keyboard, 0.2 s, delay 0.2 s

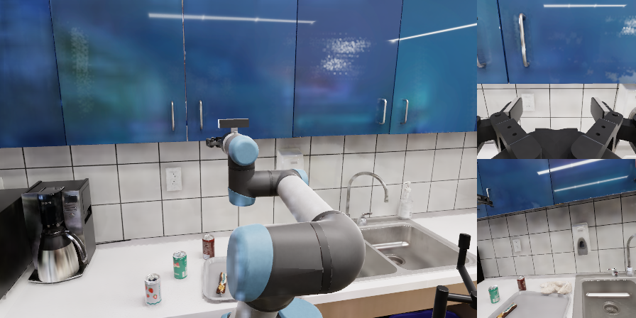R -44 187 1121, -21 6 98, 98 0 21, 85. Camera 784, 0 22 98, 100 0 0

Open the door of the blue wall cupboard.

> a9 r25 w17 i6
